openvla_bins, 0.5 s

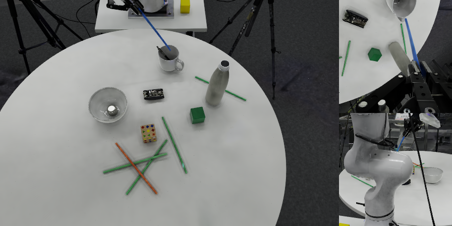R -96 -326 685, 58 41 70, 61 -79 -4, 9. Camera 828, -1 -45 -89

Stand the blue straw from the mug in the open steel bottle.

225 159 49 130 78 154 25
